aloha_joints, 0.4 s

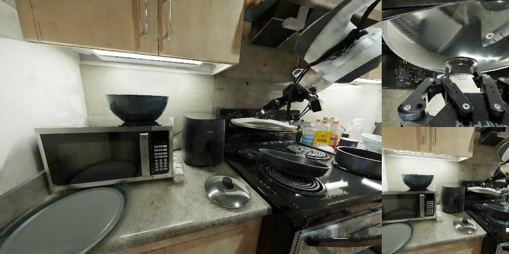R joints -39 -9 26 -131 66 156 -79, 625 -115 283, 72 17 -67, -24 97 -1, 47. Camera 264 424 335, 88 -43 -21, -43 -90 3
[-0.676, -0.151, 0.457, -2.284, 1.148, 2.729, -1.371, 0.54]

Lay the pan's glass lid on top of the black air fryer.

[-0.656, -0.061, 0.531, -2.166, 1.007, 2.812, -1.198, 0.07]
